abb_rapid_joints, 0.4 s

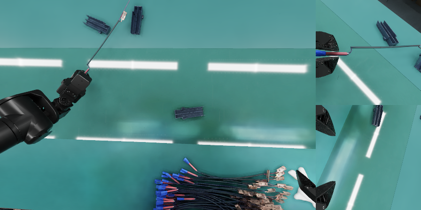R joints 26 -25 -45 -145 32 72 97, 273 -443 221, 53 23 -82, 38 -93 -1, 92. L joints 75 136 26 -89 85 9 24, 583 372 62, 67 7 -74, -53 -66 -54, 10. Camera 412 -5 725, 6 6 -100, 3 -100 -6
T_ROB_R: MoveAbsJ [25.9,-25.2,-45.2,-145.4,31.9,71.7,97.3], vmax, fine, tool0;
T_ROB_R: g_MoveTo 92.4;
T_ROB_L: MoveAbsJ [75.1,135.6,26.4,-88.9,85.1,9.2,24.3], vmax, fine, tool0;
T_ROB_L: g_MoveTo 10.1;

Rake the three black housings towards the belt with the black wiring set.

T_ROB_L: MoveAbsJ [74.8,135.1,26.8,-90.0,86.6,10.9,24.9], vmax, fine, tool0;
T_ROB_L: g_MoveTo 0.0;
